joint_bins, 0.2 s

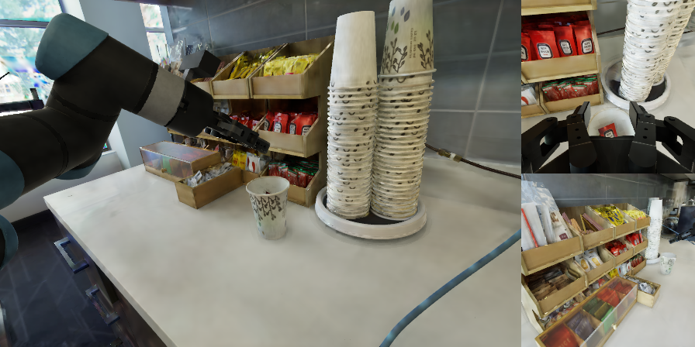R joints -225 -95 133 -178 -65 -19, 525 -194 206, 79 -20 -58, -25 -97 0, 46. Camera 208 -516 327, 66 65 -38, 67 -74 -10

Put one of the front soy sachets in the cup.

128 125 127 132 128 128 137
